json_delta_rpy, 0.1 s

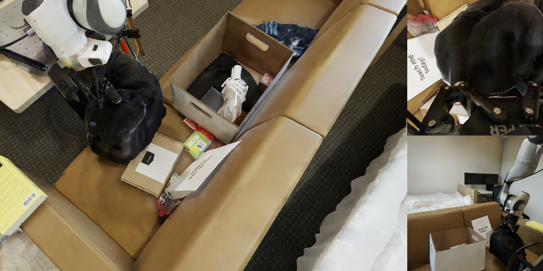R 402 -138 329, 22 7 -97, -96 22 -20, 80. Camera 920 -367 1029, -26 37 -89, 81 58 0

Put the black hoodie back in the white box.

{"arm": {"grip": 0.46}}
